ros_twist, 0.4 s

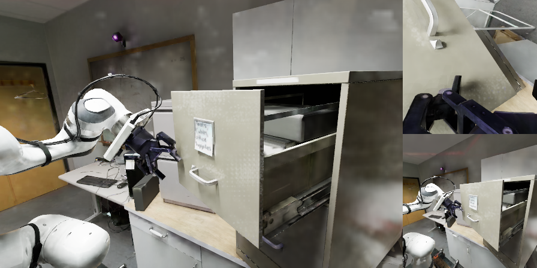R 262 -163 506, 23 -69 -68, -19 66 -73, 87. Camera -171 -572 756, 81 54 -23, 55 -83 -5

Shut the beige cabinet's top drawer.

twist: {linear: {x: 0.105, y: -0.058, z: -0.004}, angular: {x: -0.15, y: -0.08, z: 0.17}}
gripper: {position: 0.088}
